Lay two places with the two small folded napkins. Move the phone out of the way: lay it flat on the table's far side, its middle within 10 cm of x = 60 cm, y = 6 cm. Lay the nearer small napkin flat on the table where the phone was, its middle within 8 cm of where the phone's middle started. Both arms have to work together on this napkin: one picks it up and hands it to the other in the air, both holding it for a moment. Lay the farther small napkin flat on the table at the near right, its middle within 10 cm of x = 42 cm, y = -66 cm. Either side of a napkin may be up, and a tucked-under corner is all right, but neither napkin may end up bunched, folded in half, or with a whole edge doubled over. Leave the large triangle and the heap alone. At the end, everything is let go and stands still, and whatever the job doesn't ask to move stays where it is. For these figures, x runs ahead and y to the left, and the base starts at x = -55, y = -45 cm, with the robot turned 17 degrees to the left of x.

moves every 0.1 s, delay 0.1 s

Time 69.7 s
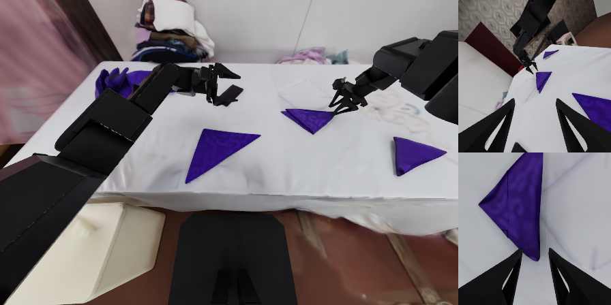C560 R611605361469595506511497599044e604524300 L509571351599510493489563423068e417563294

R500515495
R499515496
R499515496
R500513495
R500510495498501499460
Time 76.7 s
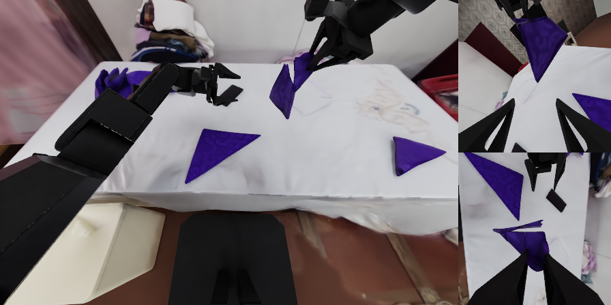C560 R547545334469589534502465594022e626501277 L509571351599510493489563423068e417563294

hold
hold
hold
hold
hold
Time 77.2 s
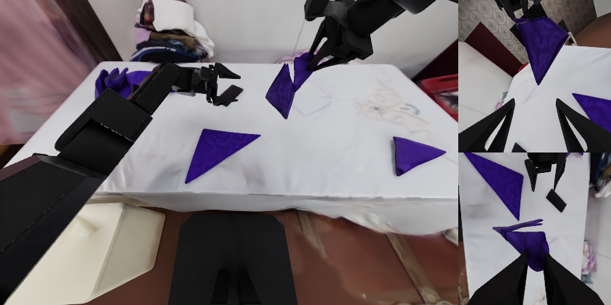C560 R547545334469589534502465594022e626501277 L509571351599510493489563423068e417563294

hold
hold
hold
hold
hold
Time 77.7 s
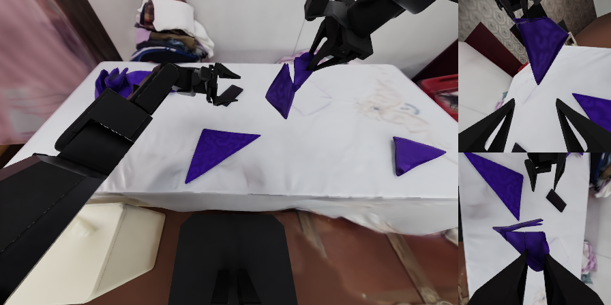C560 R547545334469589534502465594022e626501277 L509571351599510493489563423068e417563294

hold
hold
hold
hold
hold
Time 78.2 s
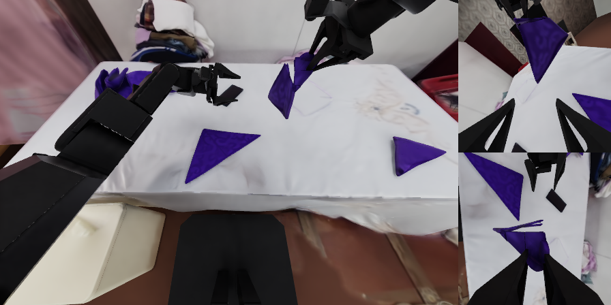C560 R547545334469589534502465594022e626501277 L509571351599510493489563423068e417563294

hold
hold
hold
hold
hold
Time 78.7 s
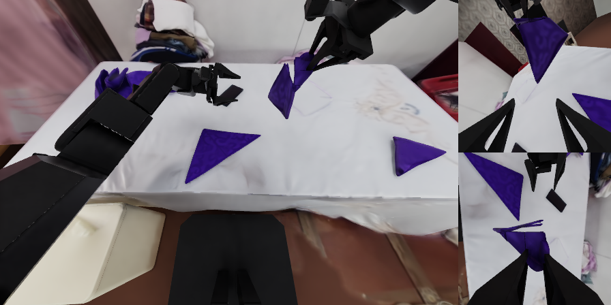C560 R547545334469589534502465594022e626501277 L509571351599510493489563423068e417563294

hold
hold
hold
hold
hold
hold
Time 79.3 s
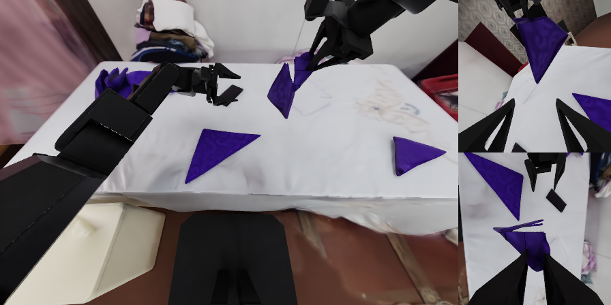C560 R547545334469589534502465594013e626501277 L509571351599510493489563423068e417563294

R500499500500500500488
R500499500500500500488
R500499500500500500488
hold
hold
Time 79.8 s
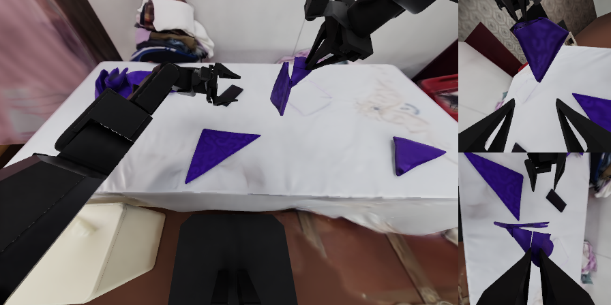C560 R547545334469589534502465594013e626501277 L509571351599510493489563423068e418563294

hold
L512506497
L522510496
L528513492
L521513492
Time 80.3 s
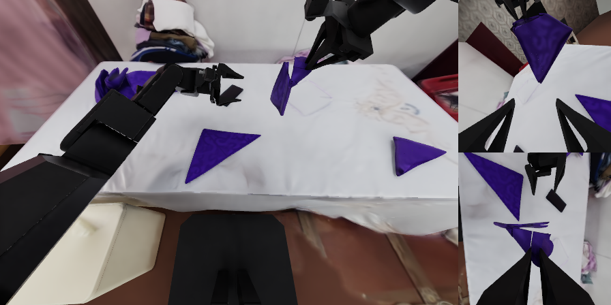C560 R547545334469589534502465594013e626501277 L515572350599509494489564424068e420564295

L514513495
L511512498
L514512496
L513512495
L510511496
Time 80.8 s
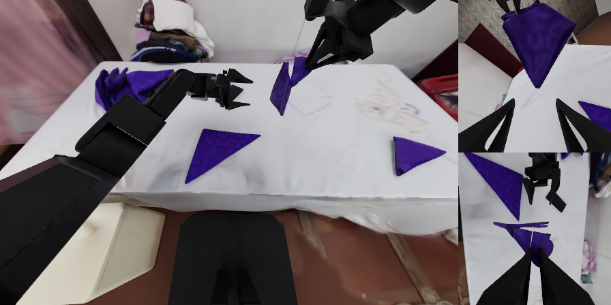C560 R547545334469589534502465594013e626501277 L521575349599509493489564424068e424566295

L508511498
L509510497
L510511496
L508510496499500501500
L505509497
